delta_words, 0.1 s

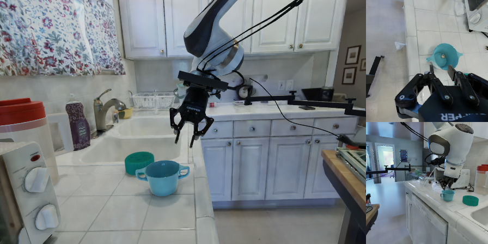R -3 185 488, -29 81 -51, -96 -25 14, 40. Camera 305, -1 25 97, 100 4 0

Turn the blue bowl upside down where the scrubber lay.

R right 33 up 7 near 21 tipnear 15 cw 19 tipright 5
